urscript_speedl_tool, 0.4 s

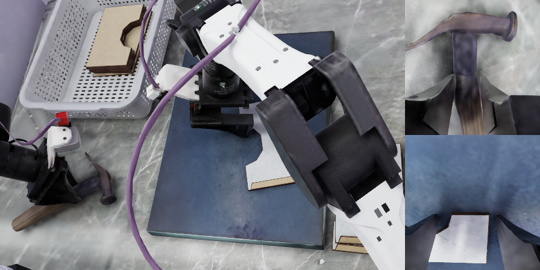R -143 677 408, -30 95 -4, -4 3 100, 71. L -472 695 310, 54 84 3, 34 -19 -92, 30. Camera 717, -26 84 47, 95 30 0

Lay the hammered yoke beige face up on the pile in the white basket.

speedl(in_tool([-0.002, 0.005, 0.011, -0.01, 0.01, -0.02]), a=5) # right
rq_move(242) # right
speedl(in_tool([0.005, 0.006, -0.014, -0.01, -0.03, -0.02]), a=5) # left
rq_move(0) # left
